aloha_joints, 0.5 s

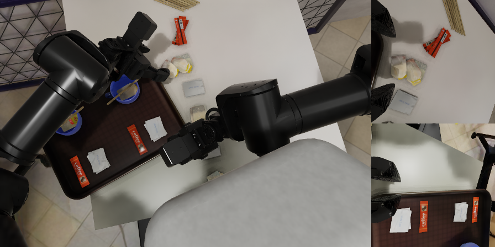R joints -66 -33 96 -130 -33 57 22, 237 67 100, -7 47 -88, 94 34 10, 23. L joints -48 37 -57 -96 41 58 -17, 516 70 88, 31 -48 -82, -84 -55 1, 81. Camera 163 45 875, 19 -3 -98, -16 -99 0
[-0.842, 0.651, -1.002, -1.671, 0.724, 1.021, -0.294, 0.88, -1.160, -0.577, 1.681, -2.267, -0.582, 0.995, 0.380, 0.25]

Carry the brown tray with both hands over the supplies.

[-0.798, 0.520, -1.041, -1.526, 0.676, 0.977, -0.223, 0.88, -1.161, -0.577, 1.681, -2.268, -0.582, 0.996, 0.380, 0.26]
